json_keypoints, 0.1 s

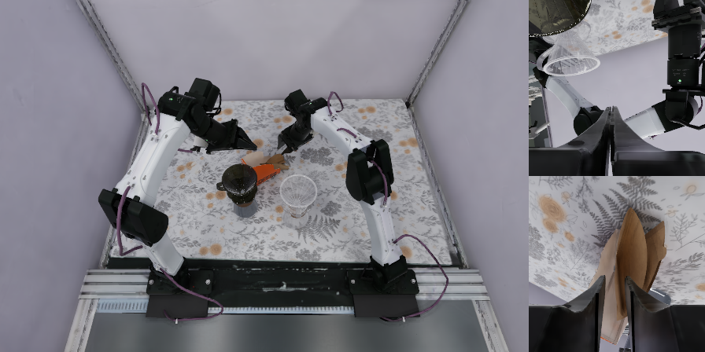R 437 -24 110, 22 22 -95, -77 -56 -31, 21. L 298 73 311, 9 -56 -83, 96 -17 22, 0. Camera -162 6 947, 50 4 -86, 1 -100 -4
{"right": {"points": [410.2, -50.2, 223.5, 452.4, -11.9, 115.9, 420.7, -35.1, 103.1]}, "left": {"points": [287.2, 140.3, 409.6, 307.8, 71.8, 312.8, 288.6, 75.1, 308.4]}}

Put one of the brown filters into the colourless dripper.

{"right": {"points": [406.2, -30.9, 204.3, 447.9, 6.0, 96.1, 416.5, -16.6, 83.9]}, "left": {"points": [287.3, 140.4, 409.6, 307.9, 71.8, 312.7, 288.6, 75.2, 308.3]}}
